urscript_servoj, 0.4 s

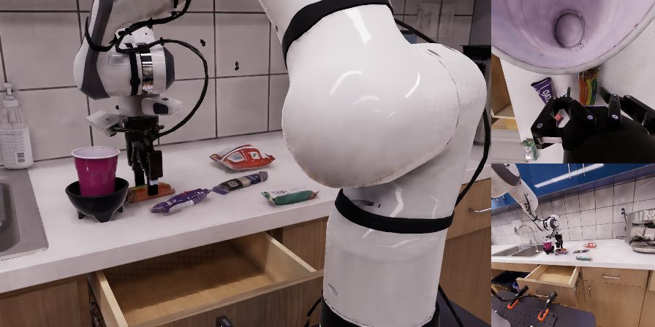R joints 21 39 -18 -97 15 132 77, 666 59 210, -3 0 -100, 99 12 -3, 71. Camera -309 310 568, 85 -44 -29, -46 -89 0
servoj([0.3671, 0.6868, -0.3178, -1.6956, 0.2652, 2.3117, 1.3468])
rq_move(46)

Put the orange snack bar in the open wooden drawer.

servoj([0.3681, 0.6900, -0.3156, -1.7114, 0.2780, 2.3548, 1.3434])
rq_move(204)
